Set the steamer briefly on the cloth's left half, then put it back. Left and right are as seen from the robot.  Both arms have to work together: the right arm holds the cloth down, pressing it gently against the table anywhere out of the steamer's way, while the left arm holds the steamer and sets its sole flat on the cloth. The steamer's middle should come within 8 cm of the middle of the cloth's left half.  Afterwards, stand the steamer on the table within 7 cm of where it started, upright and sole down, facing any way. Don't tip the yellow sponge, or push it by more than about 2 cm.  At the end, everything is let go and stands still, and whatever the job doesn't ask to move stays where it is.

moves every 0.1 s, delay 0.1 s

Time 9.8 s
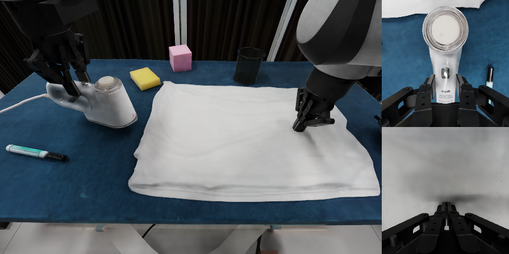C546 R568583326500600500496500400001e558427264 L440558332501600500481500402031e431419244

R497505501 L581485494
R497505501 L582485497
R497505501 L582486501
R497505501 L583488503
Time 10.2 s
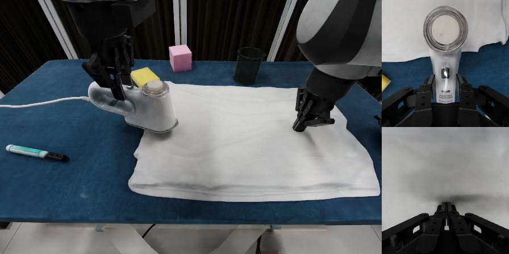C546 R568583326500600500496500400001e558427264 L465557328501600500481500402031e435419244

R497505501 L584491505
R497505501 L579496506
R497505501 L573500507
R497505501 L556508509
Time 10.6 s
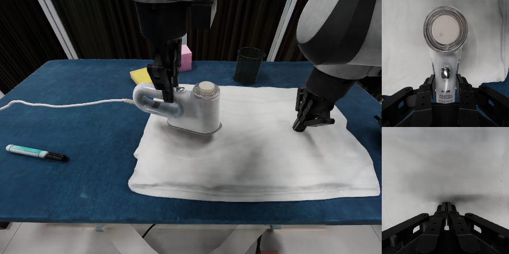C546 R568583326500600500496500400001e558427264 L491557326502600500481500402031e441421249

R497505501 L541514512
R497505501 L522513514
R497505501 L510510516
R497505501 L504502516
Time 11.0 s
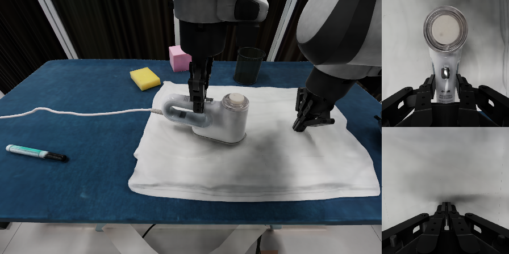C546 R568583326500600500496500400001e558427264 L504563325501600497482497402031e446424257

R497505501 L501495516503500501490
R497505501 L500489515504500501490
R497505501 L500489515504500501490
R497505501 L500489515504500501490
